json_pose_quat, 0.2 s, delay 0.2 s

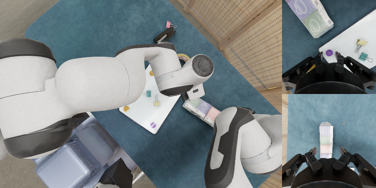R 634 -291 137, 0 1 -100, -94 -33 0, 85. L 598 -35 38, -1 -2 -100, -96 29 1, 48. Camera 376 -20 841, 7 8 -99, 78 -62 0
{"right": {"position": [0.634, -0.291, 0.137], "rotation": [0.003, -0.817, 0.577, 0.001], "gripper": 0.085}, "left": {"position": [0.598, -0.035, 0.038], "rotation": [0.011, 0.597, -0.802, 0.004], "gripper": 0.048}}

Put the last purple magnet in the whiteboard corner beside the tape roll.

{"left": {"position": [0.597, -0.028, 0.092], "rotation": [0.022, 0.600, -0.799, 0.013], "gripper": 0.085}}
